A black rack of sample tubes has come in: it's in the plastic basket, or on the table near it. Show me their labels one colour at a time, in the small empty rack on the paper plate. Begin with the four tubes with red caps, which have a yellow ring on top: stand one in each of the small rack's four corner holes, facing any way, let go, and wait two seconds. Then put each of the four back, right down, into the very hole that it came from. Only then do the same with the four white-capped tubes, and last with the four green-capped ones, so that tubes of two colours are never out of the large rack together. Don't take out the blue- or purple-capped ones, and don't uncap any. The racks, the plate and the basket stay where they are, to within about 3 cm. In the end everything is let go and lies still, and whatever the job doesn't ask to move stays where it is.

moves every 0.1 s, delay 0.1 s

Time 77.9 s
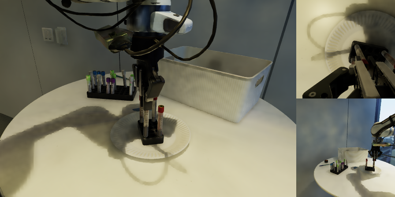C526 R496555359501600500462501592016e414463275

R502503500
R502506500
R502507500
R502509499
R502511499
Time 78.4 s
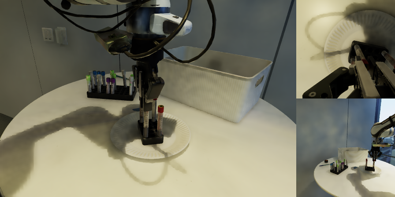C526 R496557359501600500462500592016e414463275

R502510499
R503509499
R503507499
R503505499
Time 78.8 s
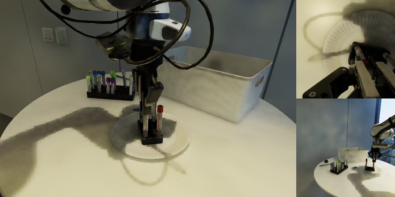C526 R496559359501600500462500592016e414463276

R503503498
R503502498
R503501498
R503501498
R503501499
R502501499
R502501499
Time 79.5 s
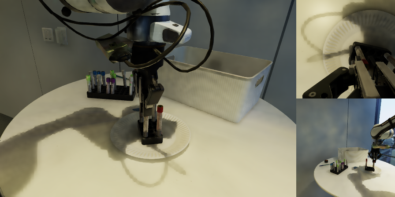C526 R496560359500600500462500593016e415463276

R502501499
R502501499
R502501499
R502501499
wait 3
R500501499500499501515
R500501499500499501515
R500501499500499501515
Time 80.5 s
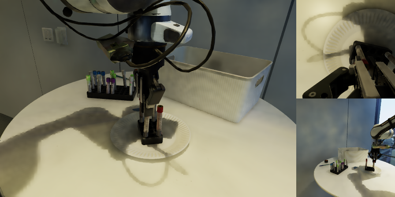C526 R497560359500600500462501593020e415463277

R499499500500499500506
R499496501
R499495502
R499495502
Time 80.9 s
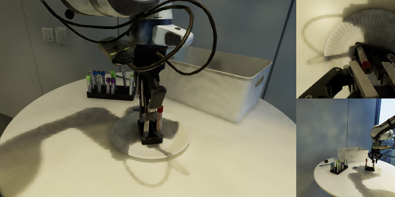C526 R497561359500600499462501593031e415462277

R499495502
R498496501
R497497501
R497498500
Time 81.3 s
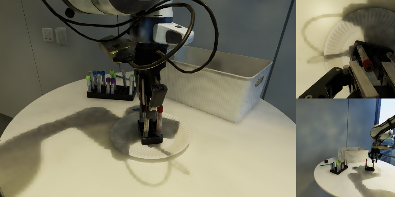C526 R497560359500600499462501592031e415463277

R496493499
R494488498499500501500
R495481497
R495475497
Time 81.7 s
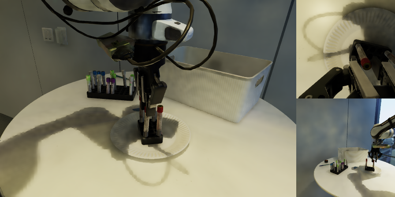C526 R497558359501600500461500592031e414463276

R498470503
R500467509
R504475523499500502500
R507484535
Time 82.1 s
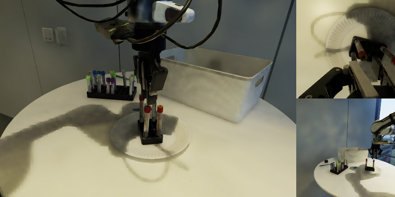C526 R498550360502600500461501592031e414463275

R508494541499499503500
R507501534498500504500
R508507532498500504500
R507508529498501504500
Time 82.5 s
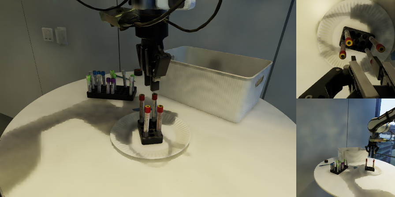C526 R500546369503600501459500591031e417462281

R507508527499501503500
R506508526
R505507522
R503509517
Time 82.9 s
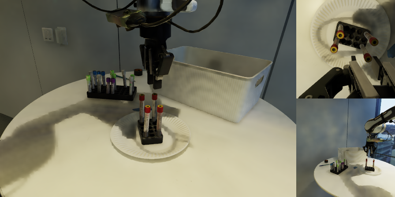C526 R502547374502600500458501591031e420461286

R502511513
R501513510
R500514509
R500515509
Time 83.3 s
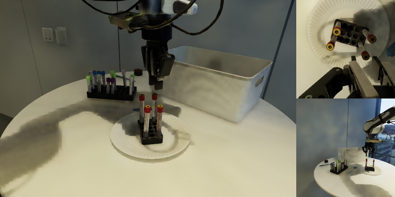C526 R502549376502600499458502591031e422460288

R499514508
R498512507
R498510506
R497509506
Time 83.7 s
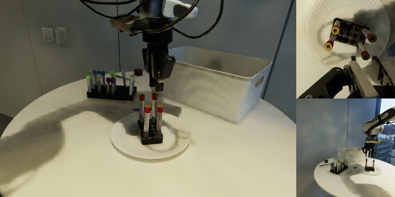C526 R503550376502600499458502591031e422460290

R497508506
R498508504
R499506503
R500503502
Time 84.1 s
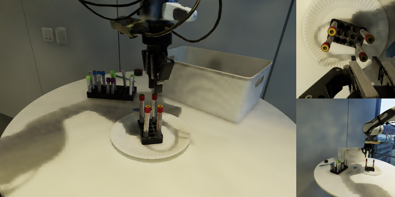C526 R502552378501600500459500591031e423460290

hold
hold
hold
hold
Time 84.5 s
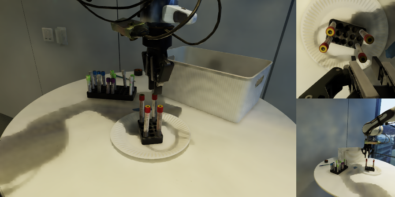C526 R502553378500600500459500591031e423460291

R500498500
R500498500
R500498500
R500498500
R500498499
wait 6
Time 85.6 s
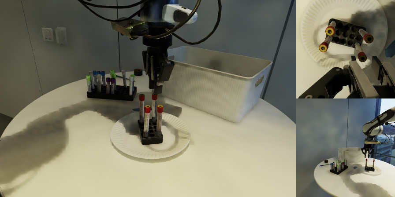C526 R502552378500600500460500591031e423460291

hold
hold
hold
hold
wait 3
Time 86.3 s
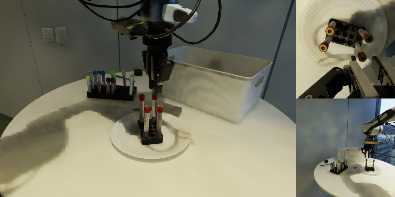C526 R502552378500600500460500591031e423460291

hold
hold
hold
hold
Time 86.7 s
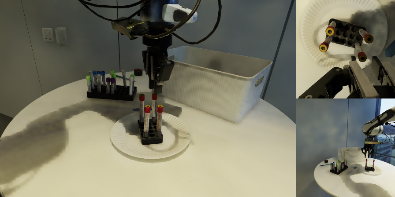C526 R502552378500600500460500591031e423460291

hold
hold
hold
hold
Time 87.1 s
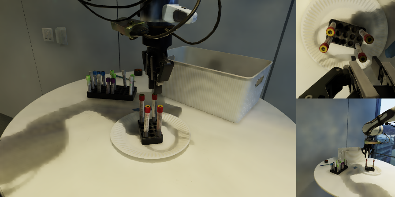C526 R502552378500600500460500591031e423460291

hold
hold
hold
hold
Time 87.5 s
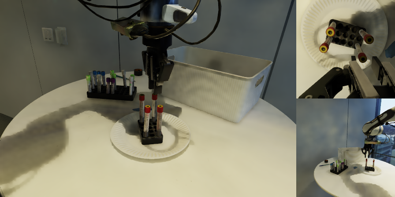C526 R502552378500600500460500591031e423460291

hold
hold
hold
hold
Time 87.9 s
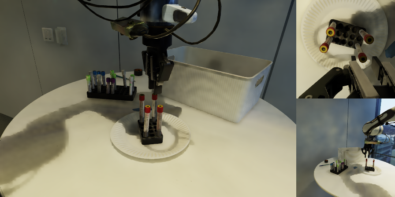C526 R502552378500600500459500591031e423460291

R500504501
R500509501
R500515502
R502520503
R503521505
R505521505
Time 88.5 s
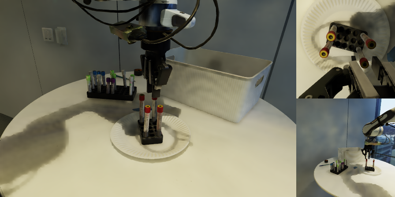C526 R501556377499600499459501591031e423460291

R506516506
R507511506
R507507507
R507505507
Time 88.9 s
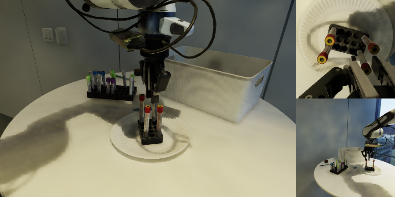C526 R501559377499600499459500591031e424460291

R506504506
R504503504
R503502503500499500470
R502500502500499500470
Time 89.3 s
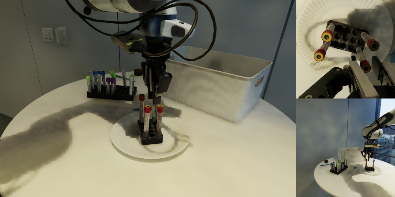C526 R502560378500600500459500591029e424460292

R501498501500499500473
R501497501500499500483
R501497500500499500485
R500498500500499501485
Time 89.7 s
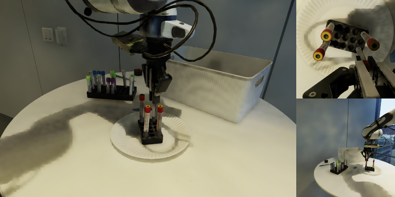C526 R502560378501600500459500591016e424460293

R500499500500499501485
hold
hold
hold
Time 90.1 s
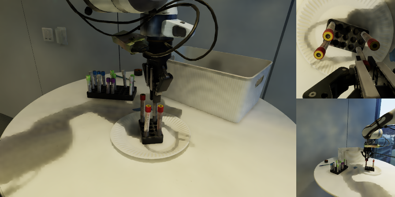C526 R503560378501600500459500591016e424460293

hold
R497495498
R496491497499501502490
R496487497
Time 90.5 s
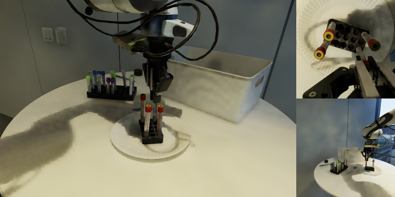C526 R503560378500600499458501591016e425460293

R497484498
R496480499
R496477499
R490474506500499501490
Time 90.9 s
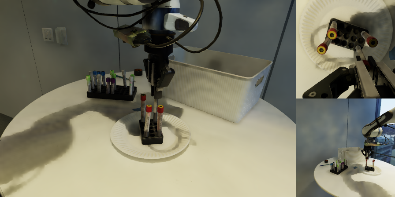C526 R503555378500600498459501591016e425460293

R485472513
R477475525501496500490
R472480534501495500490
R471486535501495500490
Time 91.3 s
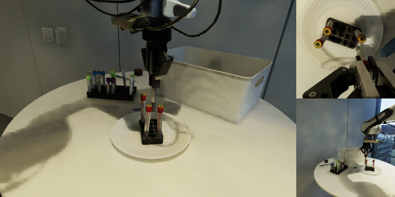C526 R501549382499600499456501590016e424460293

R471492537500495500490
R473496539500495500490
R473499542499495501490
R480500531
